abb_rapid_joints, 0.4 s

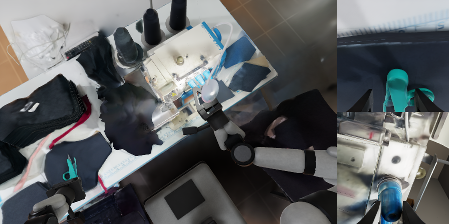R joints 4 72 -38 -136 -58 50 14, 448 -237 180, 100 -1 -1, 1 26 97, 17. L joints -67 48 -97 -77 -86 -20 -6, 446 267 33, 37 -10 -92, 27 96 0, 35. Camera 320 -45 842, 18 -12 -98, -56 -83 0
T_ROB_R: MoveAbsJ [4.3,72.2,-38.0,-135.5,-57.6,49.8,14.3], vmax, fine, tool0;
T_ROB_R: g_MoveTo 17.3;
T_ROB_L: MoveAbsJ [-66.6,48.0,-97.3,-76.9,-86.1,-20.1,-6.2], vmax, fine, tool0;
T_ROB_L: g_MoveTo 35.2;

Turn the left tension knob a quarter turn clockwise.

T_ROB_R: MoveAbsJ [20.6,65.9,-15.0,-141.4,-37.9,36.3,19.2], vmax, fine, tool0;
T_ROB_R: g_MoveTo 11.1;
T_ROB_L: MoveAbsJ [-69.6,50.5,-98.4,-80.6,-85.2,-21.2,-7.0], vmax, fine, tool0;
T_ROB_L: g_MoveTo 36.2;
